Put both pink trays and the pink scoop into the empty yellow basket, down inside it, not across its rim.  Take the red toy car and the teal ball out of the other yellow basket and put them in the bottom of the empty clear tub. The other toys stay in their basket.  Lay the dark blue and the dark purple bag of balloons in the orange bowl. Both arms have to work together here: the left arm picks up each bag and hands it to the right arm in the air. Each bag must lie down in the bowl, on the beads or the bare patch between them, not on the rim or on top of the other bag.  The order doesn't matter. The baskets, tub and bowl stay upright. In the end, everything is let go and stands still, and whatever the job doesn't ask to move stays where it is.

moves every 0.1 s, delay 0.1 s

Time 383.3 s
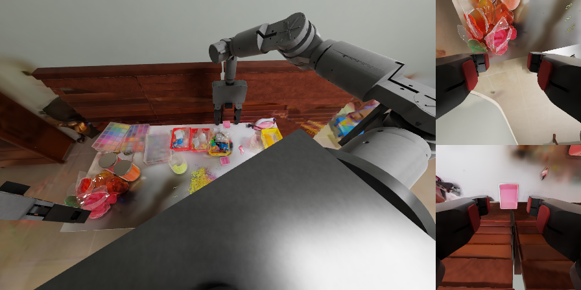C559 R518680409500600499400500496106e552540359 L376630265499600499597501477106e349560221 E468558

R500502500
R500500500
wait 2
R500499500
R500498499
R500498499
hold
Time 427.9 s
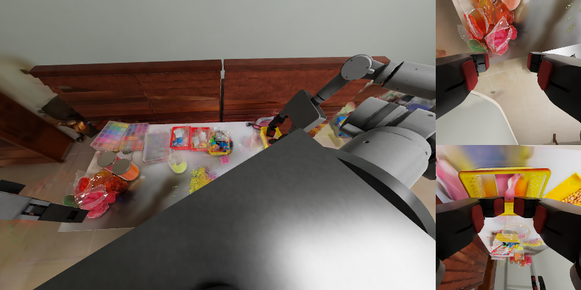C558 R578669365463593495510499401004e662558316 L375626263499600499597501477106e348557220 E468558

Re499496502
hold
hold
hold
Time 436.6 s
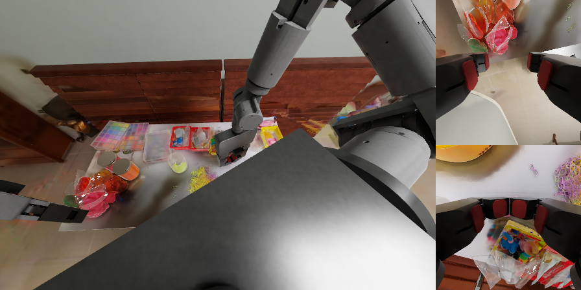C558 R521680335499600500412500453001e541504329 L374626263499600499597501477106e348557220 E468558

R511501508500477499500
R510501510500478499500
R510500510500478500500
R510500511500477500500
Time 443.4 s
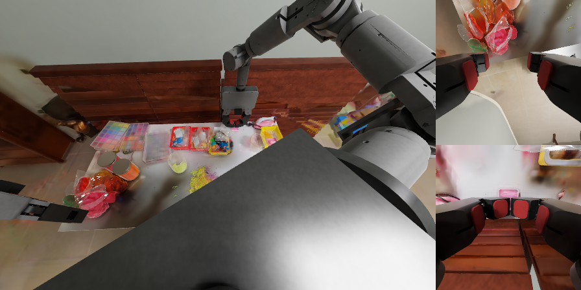C558 R529679396500600499400500498001e561523357 L374626263499600499597501477106e348557220 E468558

R500502499
hold
R500502500
R500502500
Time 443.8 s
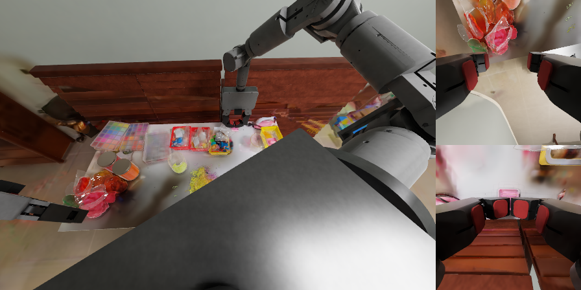C558 R529680396500600499400500498001e561524357 L374626263499600499597501477106e348557220 E468558

hold
R500502500
R500503500
R500502499
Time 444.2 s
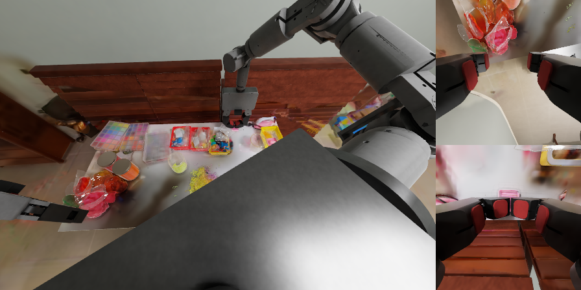C558 R529680396500600499400500498001e561524357 L374626263499600499597501477106e348557220 E468558

R500500500
hold
R500499499
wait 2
R500501500
R500502500
R500502506
R500501511
R500501514500498500500
R500501516
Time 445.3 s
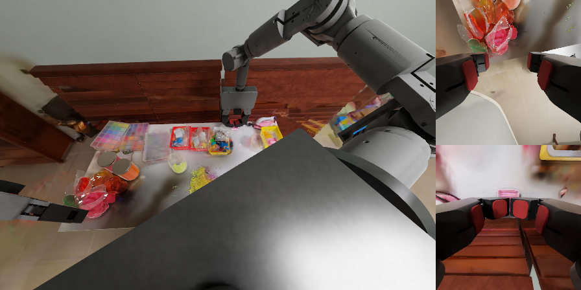C558 R528681398499600499400499498001e560526358 L374626263499600499597501477106e348557220 E468558

R500501516
R500502514501499500500
R500502511
R499501511
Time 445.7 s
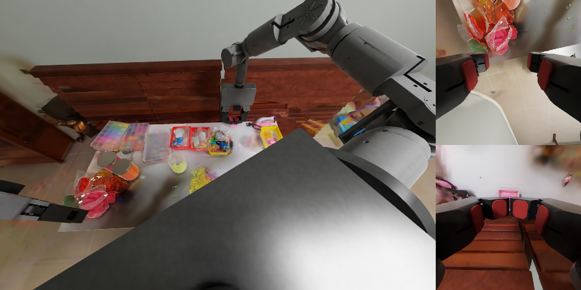C558 R528681405499600500400499496000e560531359 L374626263499600499597501477106e348557220 E468558

R500501506
hold
hold
hold
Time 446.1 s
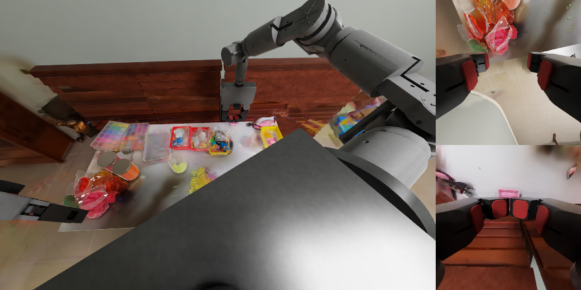C558 R528681408499600500400499496000e559533360 L374626263499600499597501477106e348557220 E468558

hold
R500502500
R500502502
R500501503
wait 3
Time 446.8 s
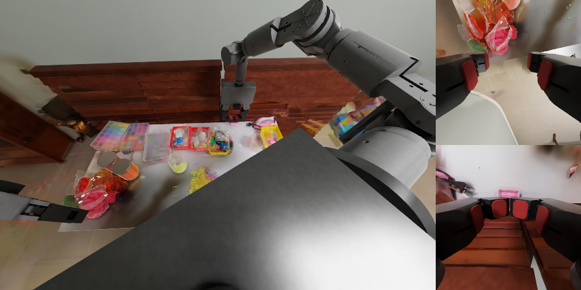C558 R528681408499600500400499496000e559534360 L374626263499600499597501477106e348557220 E468558

hold
R500501502
R500500504
R500501502
hold
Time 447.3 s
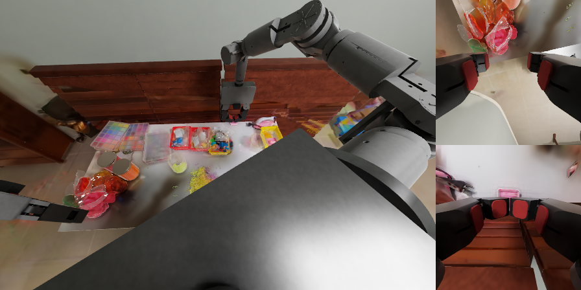C558 R528681409499600500400499496000e559534360 L374626263499600499597501477106e348557220 E468558

hold
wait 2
R500490501
R500480502
R500475505
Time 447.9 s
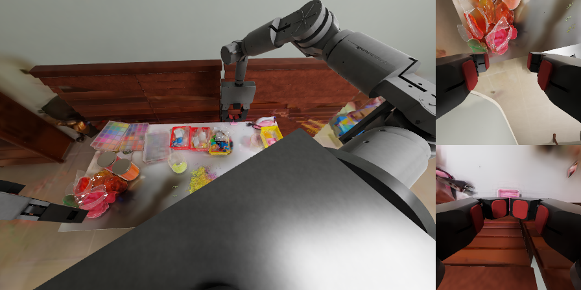C558 R528680409500600499400499496000e559534360 L374626263499600499597501477106e348557220 E468558

R500474510
R499483510500500500516
R499493506500500500516
R499497505500500500537
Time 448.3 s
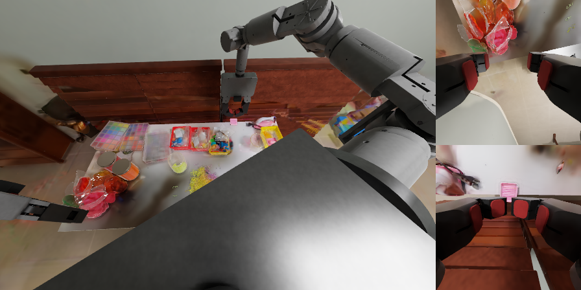C558 R528671413499600500400499496013e559531360 L374626263499600499597501477106e348557220 E468558

R501500504499500499517
R500500505500500500528
R499501504500499500540
R500501504500500500527
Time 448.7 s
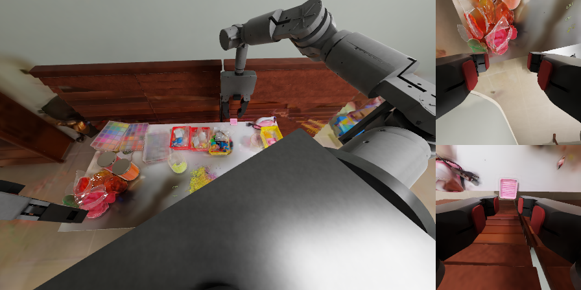C558 R527670415500600500400500496061e557534360 L374626263499600499597501477106e348557220 E468558

R500502504500500500530
R500506503500500500518
R500509503500500500514
R500513501500500500514
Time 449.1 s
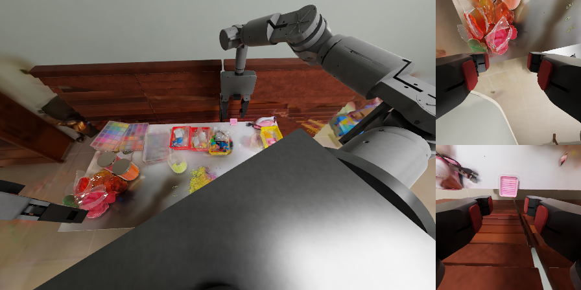C558 R527672416499600500400499496095e556537360 L374626263499600499597501477106e348557220 E468558

R500516499500500500517
R500513496e497506500
R500508494e500499500
R500503495
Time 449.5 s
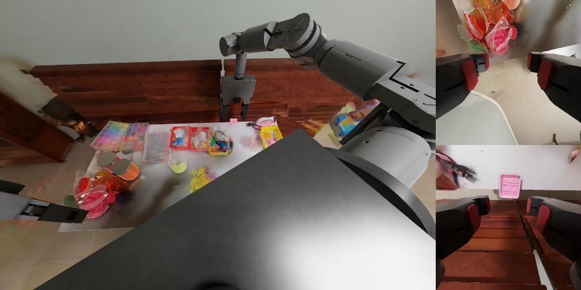C558 R528677416500600500400500496106e555540360 L374626263499600499597501477106e348557220 E468558

hold
hold
hold
hold
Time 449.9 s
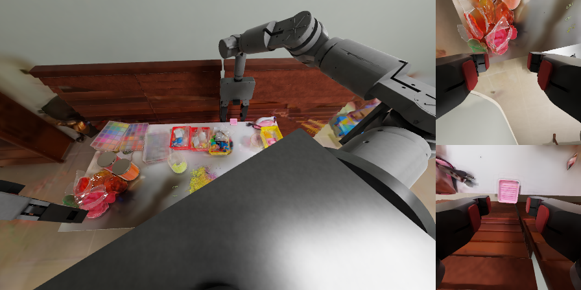C558 R527678413500600499400500494106e555539360 L374626263499600499597501477106e348557220 E468558

hold
R502500500
R501500500500500500495
R501500500500500500495
R500500500500500500495
R500500500500500500495
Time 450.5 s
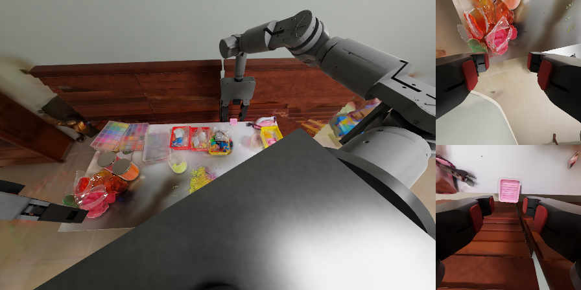C558 R528678414500600499400500495093e556539360 L374626263499600499597501477106e348557220 E468558

R500500500500500500495
R500501500500500500495
R500500500500500500495
R500500500500500500495
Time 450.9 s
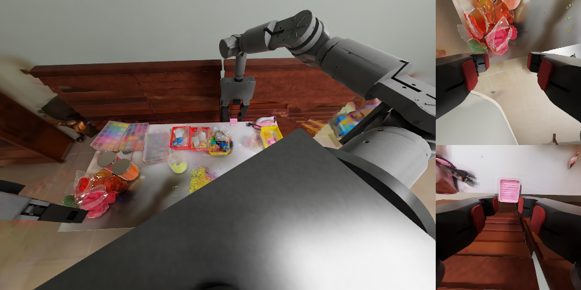C558 R528678414500600499400500495073e556539360 L374626263499600499597501477106e348557220 E468558

R500500500500500500495
R500500500500500500495
R500500500500500500495
R500500500500500500495
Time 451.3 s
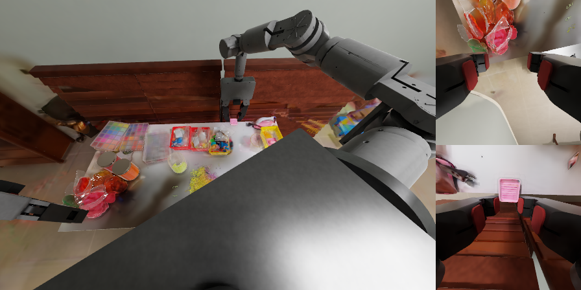C558 R528678414500600499400500495059e556539360 L374626263499600499597501477106e348557220 E468558

R500500500500500500495
R500501500500500500495
R500500500500500500495
R500500500500500500495
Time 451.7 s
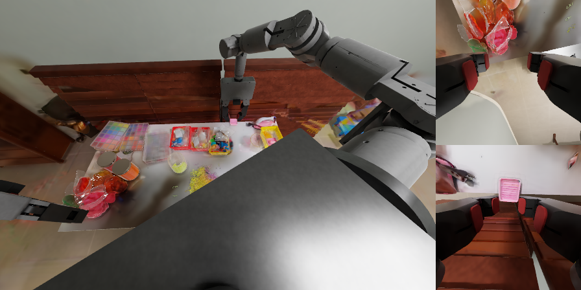C558 R528678414500600499400500495042e556539360 L374626263499600499597501477106e348557220 E468558

R500500500500500500495
R500500500500500500495
R500493500500500500495
R500485499500500500495
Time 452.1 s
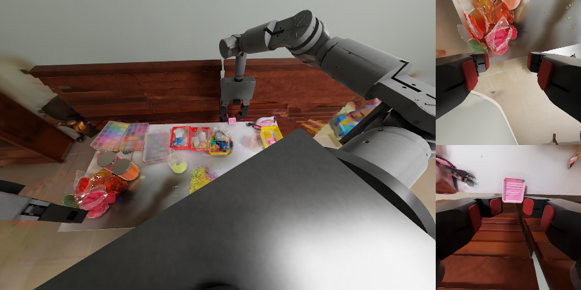C558 R528678414500600499400500495024e556537360 L374626263499600499597501477106e348557220 E468558

R500483490500500500495
R501484480500500500509
R501486477
R501487480
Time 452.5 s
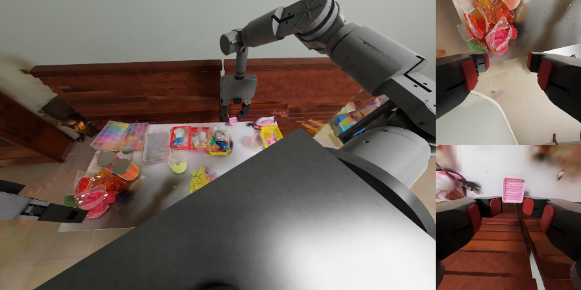C558 R528672408500600499400500494024e559529358 L374626263499600499597501477106e348557220 E468558

R500493489
R500498498
hold
hold
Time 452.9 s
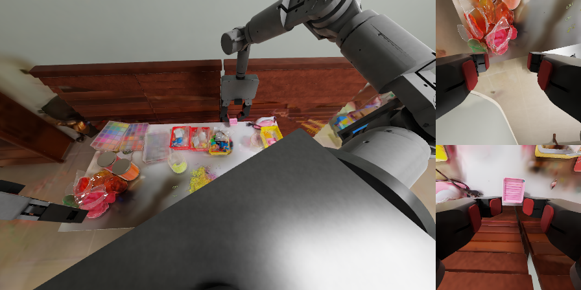C558 R528669404500600499400500495024e561522357 L374626263499600499597501477106e348557220 E468558

hold
R505490497500497500490
R510479494500493500490
R519468491500487501490
R527463487500483502490
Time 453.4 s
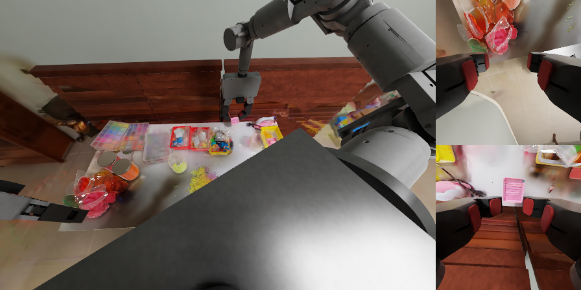C558 R531664402499600499401499487024e566517356 L374626263499600499597501477106e348557220 E468558

R533471484500475504490
R535481482501467505490
R539488481502464505490
R540491480502464505490
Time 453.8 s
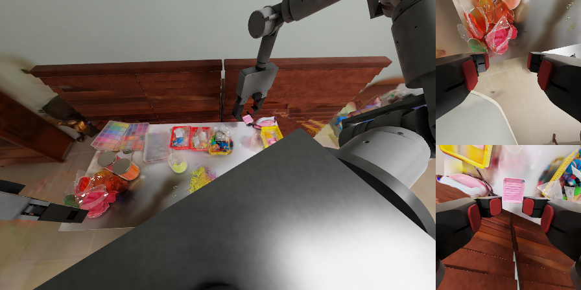C558 R545653394495600498414494449024e586505352 L375626263499600499597501477106e348557220 E468558

R540492480503464505490
R539493478503464505490e559496480
R537498475504464505490e557501477
R535502472504465505490
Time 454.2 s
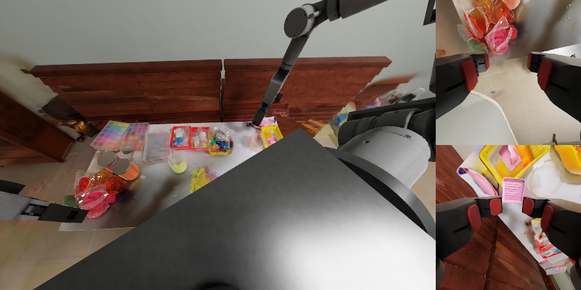C558 R562651385489599497454492412024e612503345 L375626263499600499597501477106e348557220 E468558

R532507468504465505490
R530511465505466505490
R523511472505474504490
R515509480504481503490
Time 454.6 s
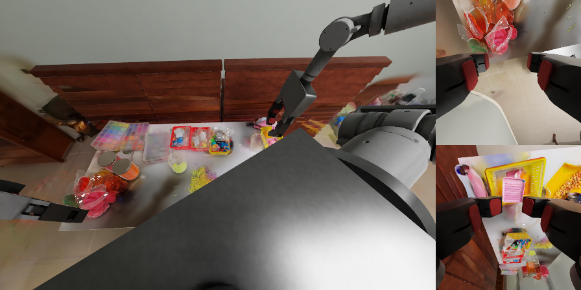C558 R576654371483598496501496400023e636509334 L375626263499600499597501477106e348557220 E468558

R507504491502490502490
R501500498
Re497496500
Re496495501
